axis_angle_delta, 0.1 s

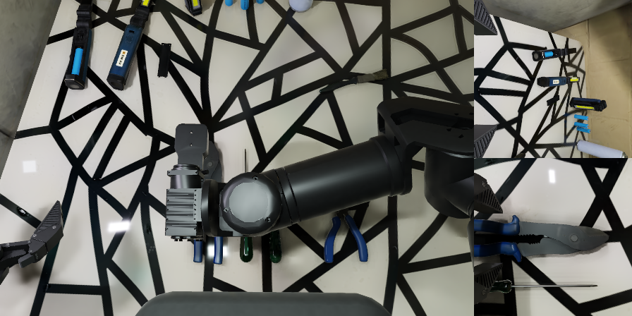R 237 65 31, 1 -1 -100, 0 -100 1, 68. L 270 338 171, 80 -22 -56, -27 -96 -1, 108. Camera 145 2 846, 25 1 -97, 0 -100 -1

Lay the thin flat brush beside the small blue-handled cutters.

right position: -0.1 0.0 2.9; rotation: 0.75 0.39 -0.54 0.4; gripper: 6.8
